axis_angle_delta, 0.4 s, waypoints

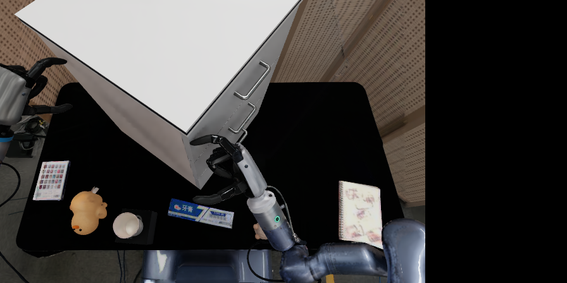R 321 -10 483, -29 85 43, 87 5 49, 93, tips -12 80 135, -17 157 142, -21 85 84, -35 80 71, -51 87 61. L 526 294 456, 55 -61 -57, 59 -20 78, 90, tips -18 82 134, -12 158 137, 6 84 83, 22 84 71, 39 90 64. Camera 218 -34 886, 38 -1 -93, 0 -100 1

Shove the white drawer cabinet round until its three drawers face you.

right position: -0.3 1.8 -0.2; rotation: -0.68 0.33 0.66 1.5; gripper: 9.5; thumb: 0.0 0.0 0.0; index: 0.0 0.1 0.0
left position: 0.9 0.4 0.0; rotation: -0.06 0.52 0.85 1.5; gripper: 9.5; thumb: 0.0 0.0 0.0; index: 0.0 0.0 0.0
